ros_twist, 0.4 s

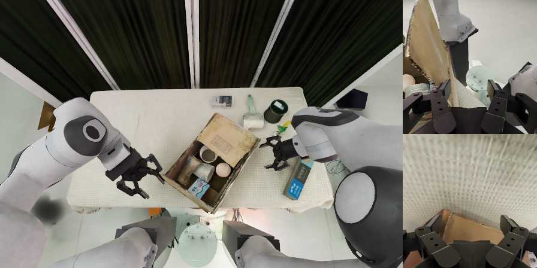R 393 -280 51, -12 63 -77, -98 -18 1, 85. L 219 144 253, -50 -54 -67, -73 68 0, 55. Camera 178 -16 864, 36 3 -93, 6 -100 -1

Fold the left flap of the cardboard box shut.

right_twist: {linear: {x: 0.000, y: 0.000, z: 0.000}, angular: {x: 0.00, y: 0.00, z: 0.00}}
right_gripper: {position: 0.085}
left_twist: {linear: {x: 0.086, y: -0.079, z: -0.024}, angular: {x: 0.11, y: -0.09, z: 0.33}}
left_gripper: {position: 0.055}
